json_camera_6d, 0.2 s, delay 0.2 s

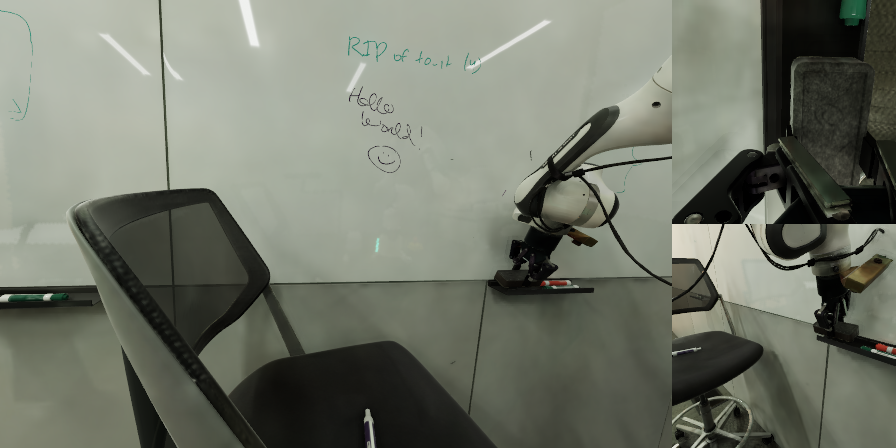R 547 159 805, -12 88 46, 15 48 -87, 46. Camera 403, 5 -99 -15
{"arm": {"position": [0.547, 0.159, 0.805], "rotation": [0.981, 0.040, 0.189, 0.147, 0.477, -0.867], "gripper": 0.046}}

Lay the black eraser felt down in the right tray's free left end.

{"arm": {"position": [0.550, 0.166, 0.817], "rotation": [0.983, 0.021, 0.181, 0.147, 0.496, -0.856], "gripper": 0.058}}
